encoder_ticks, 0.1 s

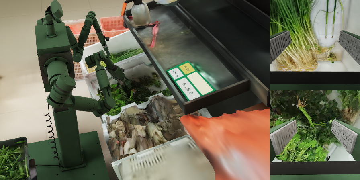R joints 147 -107 22 94 27 -106 -131, 422 -14 80, 44 21 -87, 55 -83 8, 66. L joints -110 -87 109 -139 -6 141 -23, 396 433 73, 30 0 -95, -2 -100 -1, 85. Camera 3 -1772 1399, 21 77 -60, 96 -26 0
3721,835,2297,3115,2356,841,552,66,794,1061,3292,463,1982,3647,1791,85

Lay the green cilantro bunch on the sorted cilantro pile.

3705,874,2272,3073,2358,975,380,50,794,1061,3292,463,1982,3647,1791,85
